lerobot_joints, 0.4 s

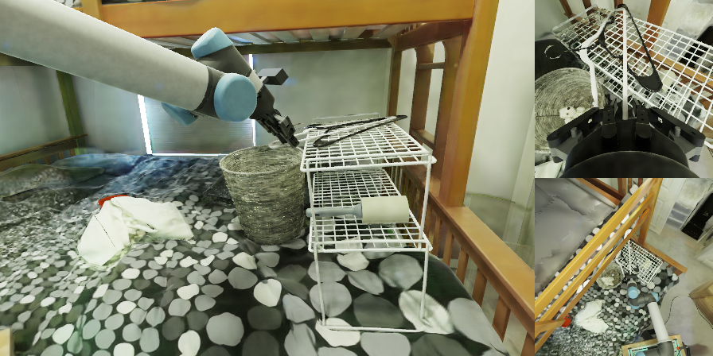R joints -179 -68 90 -151 -95 6, 754 125 364, 64 -8 -76, -13 -99 0, 33. Camera 250 -473 532, 56 76 -32, 80 -60 -3
{"j1.pos": -179.0, "j2.pos": -68.2, "j3.pos": 89.8, "j4.pos": -151.5, "j5.pos": -95.4, "j6.pos": 6.3, "grip.pos": 38}

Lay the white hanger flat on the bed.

{"j1.pos": -179.0, "j2.pos": -67.8, "j3.pos": 88.9, "j4.pos": -150.6, "j5.pos": -95.2, "j6.pos": 6.3, "grip.pos": 0}
